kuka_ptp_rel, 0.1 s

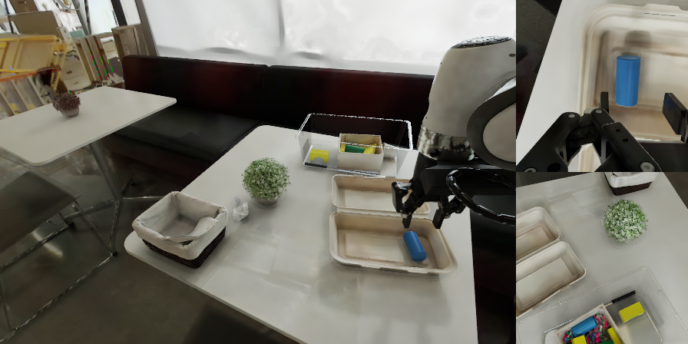R joints -1 -11 -11 -172 -4 160 48, 304 -53 87, -2 2 -100, 83 55 -1, 56. Camera 270 464 523, 56 -61 -56, -77 -64 -8

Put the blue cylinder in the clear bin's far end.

PTP_REL {A1 0.75, A2 2.35, A3 -0.17, A4 0.20, A5 1.82, A6 2.14, A7 -1.18}
GRIP(56.0)
